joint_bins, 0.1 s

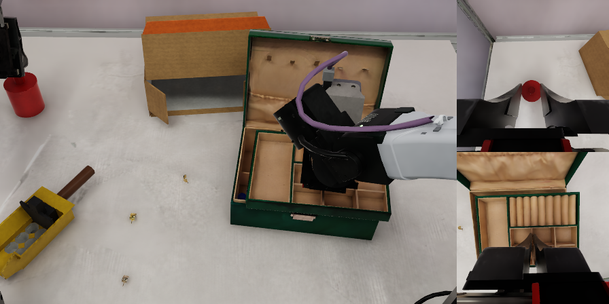R joints 44 78 43 -23 37 40, 270 -156 84, 72 -12 -68, -13 -99 4, 3. L joints 12 106 63 18 15 7, 510 396 121, 92 -2 -40, -3 -100 0, 39. Camera -246 -5 699, 67 0 -74, 1 -100 1

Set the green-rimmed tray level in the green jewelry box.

128 129 128 127 129 129 0 128 128 128 128 128 128 125
